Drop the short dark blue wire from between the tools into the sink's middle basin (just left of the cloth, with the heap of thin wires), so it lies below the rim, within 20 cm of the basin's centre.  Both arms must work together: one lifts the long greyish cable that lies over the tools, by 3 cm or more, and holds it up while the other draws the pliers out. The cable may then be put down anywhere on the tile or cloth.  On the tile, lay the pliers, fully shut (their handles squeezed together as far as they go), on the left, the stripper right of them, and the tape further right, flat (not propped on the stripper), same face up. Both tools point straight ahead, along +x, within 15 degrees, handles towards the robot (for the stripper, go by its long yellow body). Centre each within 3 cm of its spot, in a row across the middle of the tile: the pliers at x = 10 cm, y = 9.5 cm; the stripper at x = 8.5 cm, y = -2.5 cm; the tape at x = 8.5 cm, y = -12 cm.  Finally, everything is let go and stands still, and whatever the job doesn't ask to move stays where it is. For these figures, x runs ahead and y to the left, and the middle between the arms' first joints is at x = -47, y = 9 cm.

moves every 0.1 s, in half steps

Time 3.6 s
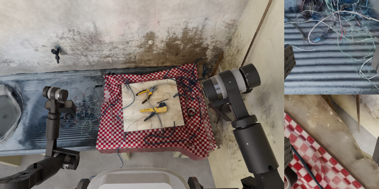C563 R603787367500596529573520435080e574637335 L383789364500600499600500502080e385769297

R499500502e503498499
R493496512503496497500e505494498 L497496501
R489494522504492495500e512488496 L497496501
R484490526505490493500e519484495 L499496502
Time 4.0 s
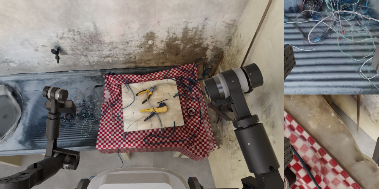C563 R603787369502595530577518438080e576636334 L383789364500600499600500502080e385769297

R477484532505486491500e524478492
R472480532505484491500e530476490
R467476534504482489500e535472488
R464472533502482490500e537472487
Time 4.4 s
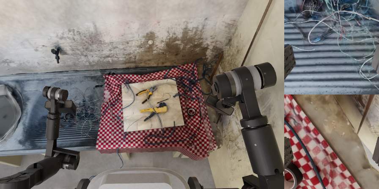C563 R598783374506594532586511450080e582631332 L383789364500600499600500502080e385769297

R457464533501482492500e541470484
R455458527499480491500e540468481
R445454526497478492500e538470480
R443450521493478495500e538472479
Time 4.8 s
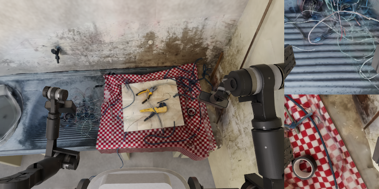C563 R589775378508595530594503465080e591625329 L383789364500600499600500502080e385769297

R443448514494478498500e537472478
R446448511494478498500e534476479
R445446509494480500500e531478480
R453450505494482500500e526482482
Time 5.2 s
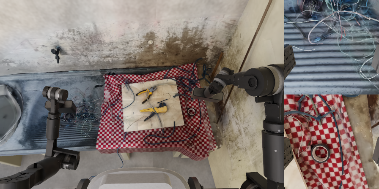C563 R580767379506596527598500479080e597621325 L383789364500600499600500502080e385769297

R458456503495484502500e521484485
R467466502497488503500e515488489
R481480503497494501500e509494493
R488490504e503498497
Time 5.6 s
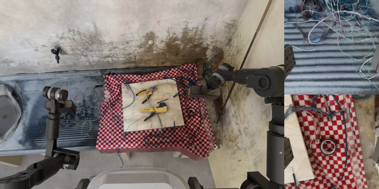C563 R574761379503597523599499488080e600619323 L383789364500600499600500502080e385769297

R495496502
R495496502
R497496503
R497496503
R495496502
hold
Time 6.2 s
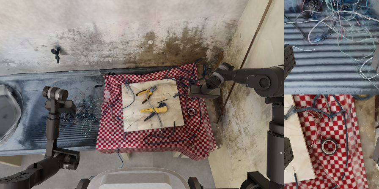C563 R574760379503597523599500488080e601619323 L383789364500600499600500502080e385769297

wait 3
L503496503500504500500e506498502
L515486512503512499500e519494512
L528472522507522498500e537490521
L541460527508532497500e554484527
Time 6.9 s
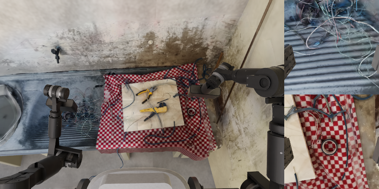C563 R573760379503597523599500488080e601619323 L387785367500600502599500489080e390768300

L550452530508536495500e562478533
L550448530510536495500e564474534
L546452526510532497500e559476530
L541458520507526498500e549478523
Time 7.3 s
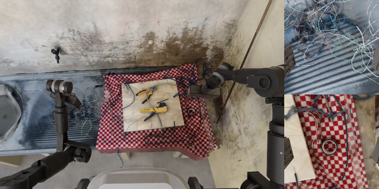C563 R573760379503597523599500488080e601619323 L396775372503600508593500464080e401764306

L528474511504516500500e529486513
L513490505503506499500e513494505
hold
hold
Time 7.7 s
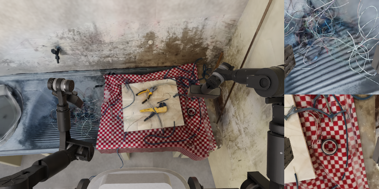C563 R573760379503597523599500488080e601619323 L398773373504599509591500459080e405762307

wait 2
L507498509502502501500e501498503
L535496531505510498500e503492510
L572492558510520495500e508484518
L609486579517528496500e514478525
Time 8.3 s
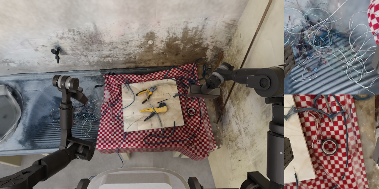C563 R573760379503597523599500488080e601619323 L409772382507599515587501450080e406760310

L646482587520534493500e516472530
L682480584519540490500e520464536
L708482573518542488500e523458539
L722484552516540487500e525456540
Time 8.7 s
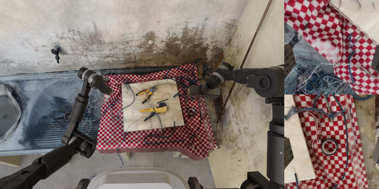C563 R573760379503597523599500488080e601619323 L449769400522594525569503427080e410752317

L730490527514540486500e528452539
L724498504512538485500e529452535
L710506485508534486500e530450533
L686514474505528487500e529448531
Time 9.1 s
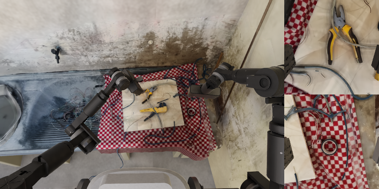C563 R573760379503597523599500488080e601619323 L497769400541588524547502412080e416742324

L659522467502522490500e528450528
L631526467499516491500e527454524
L599524472500512494500e523462518
L573524477500508496500e520468514
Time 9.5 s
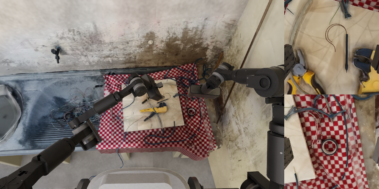C563 R573760379503597523599500488080e601619323 L523774393550585518537498407080e421734329

L551520485e515476510
L526510493500502500500e509486505
L510502495e503494503
hold
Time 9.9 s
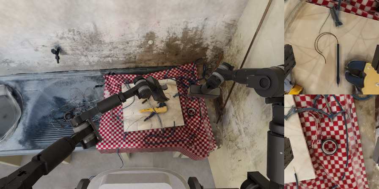C563 R573760379503597523599500488080e601619323 L529776392550585517536498407080e423731330

hold
hold
hold
L504508500501500496460
L509512499502500494460
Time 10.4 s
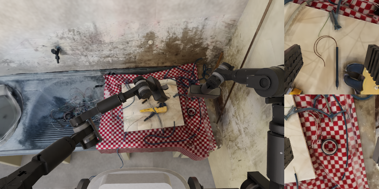C563 R573760379503597523599500488080e601619323 L530776392552583518536498407055e423731330

L508516497501500496460
L505514498501500496477
L505514498501500496489
L504514500e505520487
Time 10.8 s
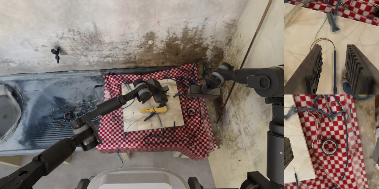C563 R573760379503597523599500488080e601619323 L531779391554582519536498407024e423734328

L503512497501500498500e507518488
L506510496
L503510497499500497500
L503508499
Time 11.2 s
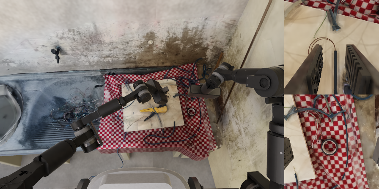C563 R573760379503597523599500488080e601619323 L532781391555581520536498407023e423736327

L503508499
L502506501
L503506499
L501506498
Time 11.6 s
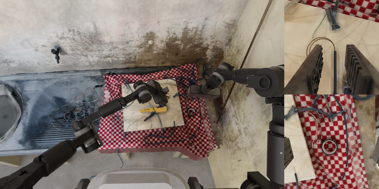C563 R573760379503597523599500488080e601619323 L532782391555581519536498407023e423737326

L501506498
L502504501
L502504501
L503504499e503510493
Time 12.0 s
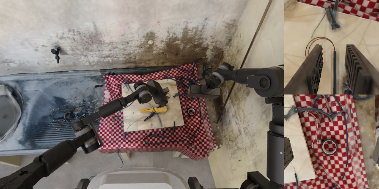C563 R573760379503597523599500488080e601619323 L533783391555581519536498407023e424737326

L501506498e501510492
L503506497
L503506499
L500504500
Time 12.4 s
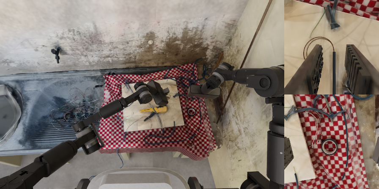C563 R573760379503597523599500488080e601619323 L533784391555581519536498407023e425738325

L500504500
L500504500
hold
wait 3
L503510499
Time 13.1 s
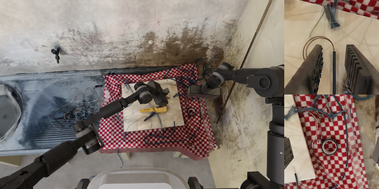C563 R573760379503597523599500488080e601619323 L533785391555581519536498407023e425738325

L506518500
L506522500
L505522498
L505520498
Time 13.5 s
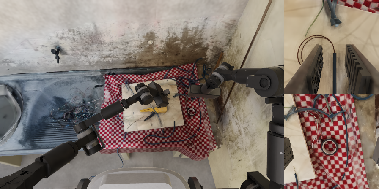C563 R573760379503597523599500488080e601619323 L534789391555581519536498407023e426739324

L504518500
L503512499
L503510499
L503506499501500498495
